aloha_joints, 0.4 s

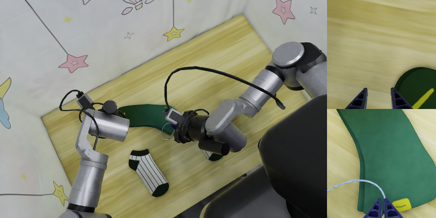R joints -65 -33 92 -116 -14 71 -5, 321 30 58, 53 32 -78, 51 -86 -1, 5. L joints -46 50 -45 -92 42 73 34, 477 241 74, 40 6 -91, 14 -99 0, 27. Camera 177 166 1002, 22 -14 -97, -55 -83 0
[-0.807, 0.869, -0.785, -1.599, 0.735, 1.281, 0.601, 0.26, -1.126, -0.568, 1.598, -2.030, -0.236, 1.231, -0.094, 0.05]

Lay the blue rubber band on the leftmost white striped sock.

[-0.807, 0.869, -0.785, -1.599, 0.736, 1.281, 0.601, 0.27, -1.163, -0.484, 1.643, -1.956, -0.222, 1.094, -0.206, 0.00]
